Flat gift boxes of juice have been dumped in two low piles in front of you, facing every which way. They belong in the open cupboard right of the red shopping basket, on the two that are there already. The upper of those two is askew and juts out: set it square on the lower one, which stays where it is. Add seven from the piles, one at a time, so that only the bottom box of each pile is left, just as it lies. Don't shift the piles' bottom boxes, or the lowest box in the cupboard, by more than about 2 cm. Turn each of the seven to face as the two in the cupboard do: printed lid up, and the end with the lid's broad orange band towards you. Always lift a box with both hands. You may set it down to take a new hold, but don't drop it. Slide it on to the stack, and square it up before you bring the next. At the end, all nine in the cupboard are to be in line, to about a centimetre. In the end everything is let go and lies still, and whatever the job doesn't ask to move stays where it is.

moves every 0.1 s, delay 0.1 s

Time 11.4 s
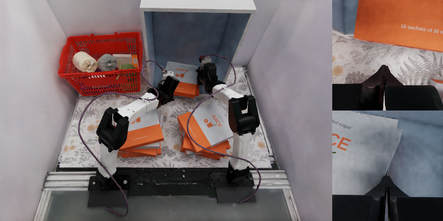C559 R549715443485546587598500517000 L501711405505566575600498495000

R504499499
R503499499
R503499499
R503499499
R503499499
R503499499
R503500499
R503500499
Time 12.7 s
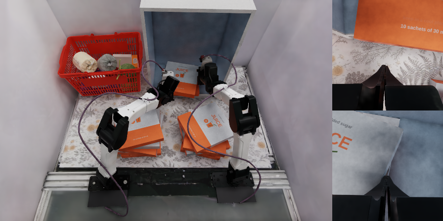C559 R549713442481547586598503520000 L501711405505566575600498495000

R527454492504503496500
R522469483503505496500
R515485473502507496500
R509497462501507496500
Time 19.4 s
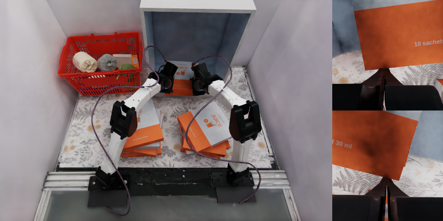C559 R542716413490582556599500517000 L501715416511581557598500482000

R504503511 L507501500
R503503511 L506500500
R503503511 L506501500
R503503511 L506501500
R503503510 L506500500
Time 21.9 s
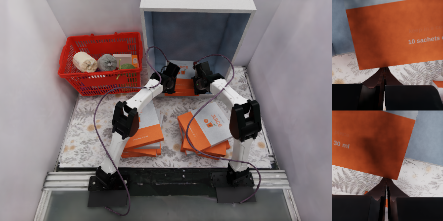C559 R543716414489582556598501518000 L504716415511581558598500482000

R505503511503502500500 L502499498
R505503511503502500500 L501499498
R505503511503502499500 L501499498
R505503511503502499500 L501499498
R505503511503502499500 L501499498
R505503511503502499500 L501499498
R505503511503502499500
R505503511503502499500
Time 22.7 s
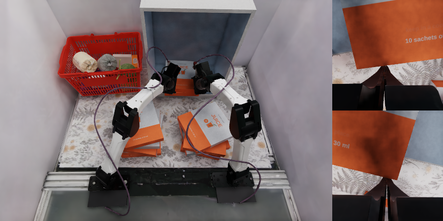C559 R543716414488582555598501518000 L505716415511581558598499482000

R505503511503502499500
R505503511503502500500
R505502511503502500500
R504501499503502499500 L500494493501500499500
R503498487502503499500 L500488487503500498500
R495493484505503504500 L498478481505500496500
R486486481507504508500 L499466481509500493500
R477476476508503514500 L494457484512500489500
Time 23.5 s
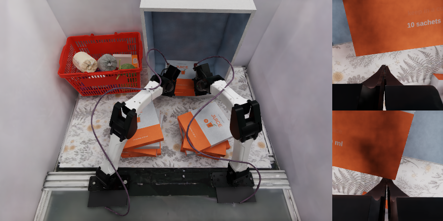C559 R545720412490583555599501516000 L503713408512581558598499482000

R470465475509503518500 L488456486513500486500
R465464471508502520500 L484459486512500485500
R463469469505501521500 L483463485511501484500
R463475467502500521500 L480468485510501483500
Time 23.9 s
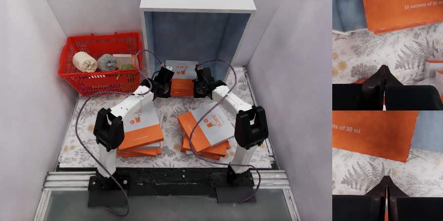C559 R539712408482576563598512513000 L498700400520573566598491481000

R464479465500500521500 L478471484509501483500
R472483471499500517500 L487480490507501486500
R472481470499499518500 L488481490506501486500
R471479469499499519500 L486483487505501485500
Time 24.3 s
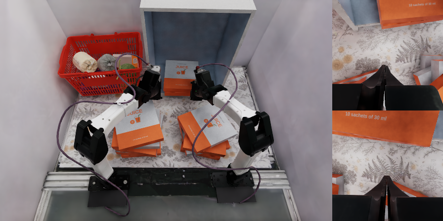C559 R532709402473572564596525511000 L490691394527564572596480481000

R468479463498498520500 L478486480503501483500
R472481468498498517500 L483486486503501486500
R471480468498498518500 L484482487504502484500
R471481468496498519500 L485485485502503483500
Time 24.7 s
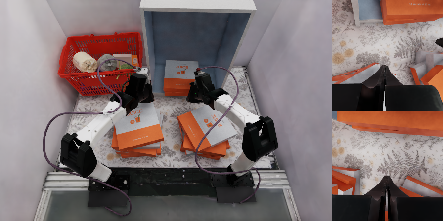C559 R526705397464568563592538511000 L483686388534558574593469482000

R470482463495497520500 L478492479499502482500
R467479461494496521500 L474491475497502482500
R468478461494496521500 L476492472495502481500
R470478462494496520500 L479497471493503482500
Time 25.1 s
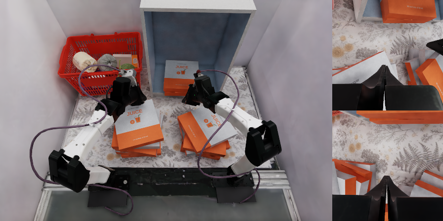C559 R520701390454565561585552509000 L472681381540552576588454485000

R470480461492496520500 L479502469490504481500
R469480460491496521500 L478504468488504480500
R473482464491496518500 L483505473489505483500
R473482463490495519500 L483504472488505481500
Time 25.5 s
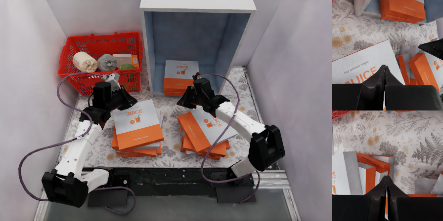C559 R514698384445561557578563507000 L463678374545548575580441490000

R472481461489495519500 L483504470486505480500
R477483464491495517500 L486506474487505482500
R475482462490494517500 L483502475487505482500
R475480461489494518500 L482499475488507481500
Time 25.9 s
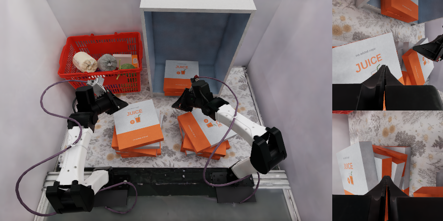C559 R507694378436557552567574502000 L453676368551546573569428497000

R478482464490494516500 L483499478489507483500
R477482461488494516500 L480499479489506482500
R477481461487494516500 L481501478488507481500
R475480459485493517500 L476508478485506478500
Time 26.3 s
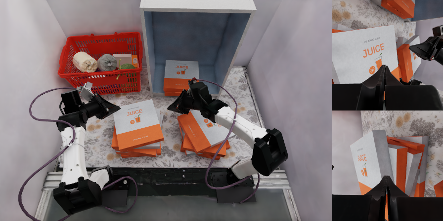C559 R502692373429553546559581497000 L445676363555547570559420508000

R474480457484492517500 L473513478484504477500
R477482459484492516500 L484522480483504476500
R480485462485493514500 L493524482485504477500
R486489468488494511500 L501518486490505481500
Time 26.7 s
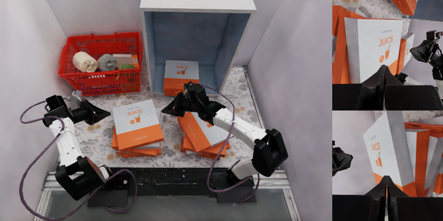C559 R494687366420548537547587488000 L434683358561549562542414527000

R491500474491495507500 L503516493497504487500
R495508479494495504500 L504514498501504491500
R496511480495495503500 L503511501504503494500
R496513481495495502500 L501509503505503495500
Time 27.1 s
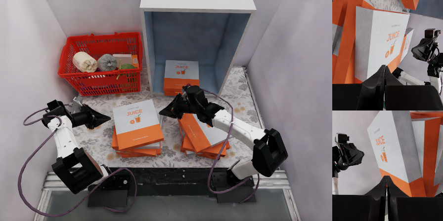C559 R493688364418547534544588484000 L434688356564549558538413531000

R496513482496495502500 L501509503505503495500
R496514483496495502500 L502509502504502494500
R496515483496495501500 L502510502504502493500
R497513485496496501500 L503509502502502493500
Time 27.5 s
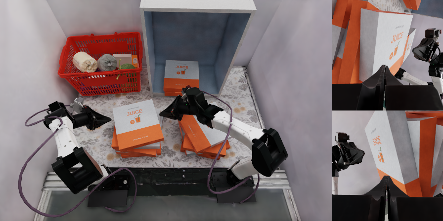C559 R493691364418546534543589484000 L434691356564549559539413530000

R498511488497496500500 L503507502500502494500
R500509489498496500500 L504506502499501494500
R500509489498496500500 L504506502499501494500
R500507488498496500500 L503506501499501494500
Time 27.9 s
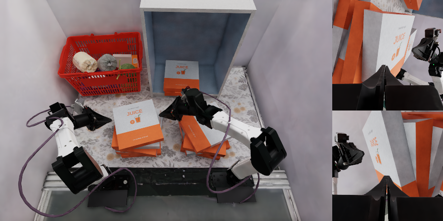C559 R492692364418546534543589484000 L433692356564549559539413530000

R500507487498496500500 L503505501499501494500
R500507486498495500500 L503504500499502494500
R500507486498495500500 L503504500499502494500
R499507486498495500500 L504504500499502494500
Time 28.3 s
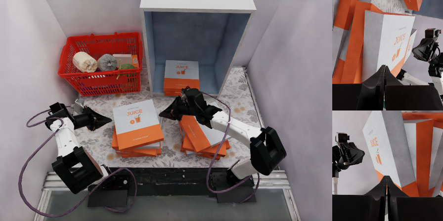C559 R492692364418546533543589484000 L433692357564549559539413530000

R500506487498496500500 L504503500499502494500
R500502491 L504501500500501495500
R500498494 L503498500501501497500
R499496496 L502498500
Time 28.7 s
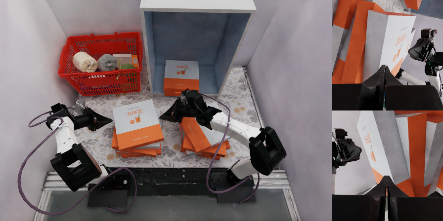C559 R493695362417548530545588483000 L434693357567547558535412532000

R499495497 L501498500
R499495498
R500496499
R500496499
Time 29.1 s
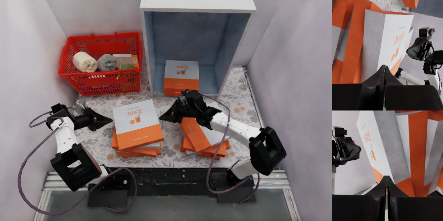C559 R493695361417547530544588483000 L434693357567546558534411531000

R500496500
R500498500
hold
hold
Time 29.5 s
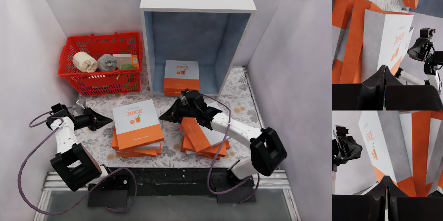C559 R493694361417547530544588484000 L434693357567546558534411531000

hold
R500500501500500500540 L500500500500500500540
R500500500500500500540 L500500500500500500540
R500500500500500500540 L500500500500500500540
R500500500500500500530 L500500500500500500530
R500500501500500500527 L500500500500500500526
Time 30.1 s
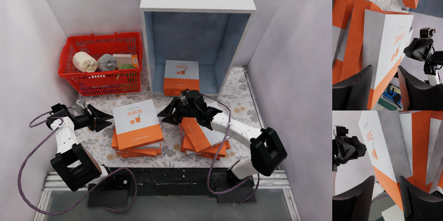C559 R493694361417547530544588484052 L434693357567546558534411531053

R500500500500500500516 L500500500500500500515
hold
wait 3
R488493500501502501500 L509498501501500501500
R476485499501503503500 L518496502502500501500
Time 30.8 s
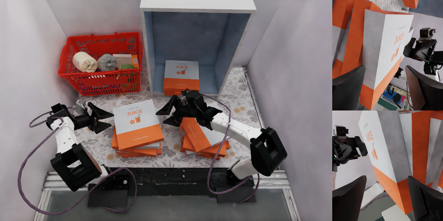C559 R492694361417547530544588484068 L435693357568546558534411531068

R472482493500500504500 L521491502503501498500
R474479491498497506500 L518486503504501495500
R482485484498499506500 L507484509503499492500
R483486471498499506500 L507484511500500489500
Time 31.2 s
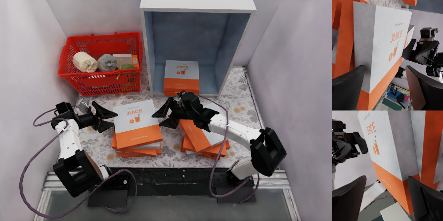C559 R488693357416547529544588486068 L438692358567545559538411525069

R480485459499501506500 L506484512499501489500
R477484451499503507500 L507483512498503489500
R473484451498508507500 L511483509498507489500
R473483461498514508500 L515484506497510490500
